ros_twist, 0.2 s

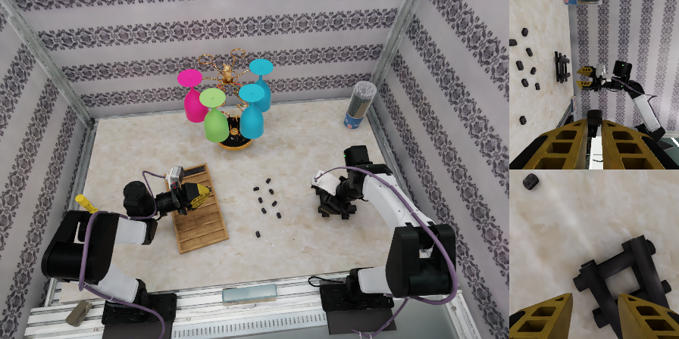R 270 -263 92, 22 25 -94, 86 -51 6, 37. L 276 110 171, 25 -97 -3, -2 -3 100, 10. Camera -127 -14 933, 53 -2 -85, -5 -100 0

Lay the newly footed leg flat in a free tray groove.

right_twist: {linear: {x: 0.031, y: -0.061, z: -0.037}, angular: {x: -0.57, y: 0.39, z: 1.34}}
right_gripper: {position: 0.038}
left_twist: {linear: {x: 0.001, y: -0.002, z: 0.000}, angular: {x: 0.01, y: -0.03, z: -0.02}}
left_gripper: {position: 0.003}
